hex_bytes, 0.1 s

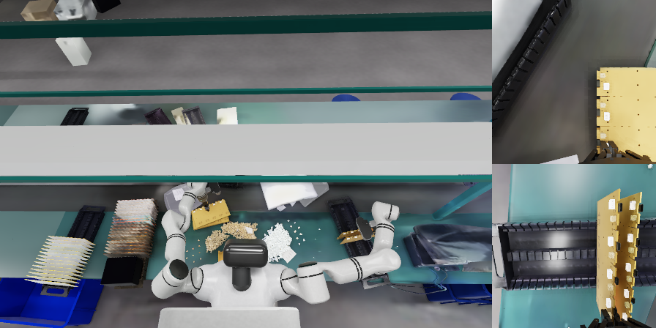R 614 1208 382, 27 96 5, -19 1 98, 6. L -264 1313 577, 1 100 5, 38 5 -92, 6. Camera 1346, -2 83 55, 100 3 0

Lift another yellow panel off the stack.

804800806800800800FFF800800800800800800FFF
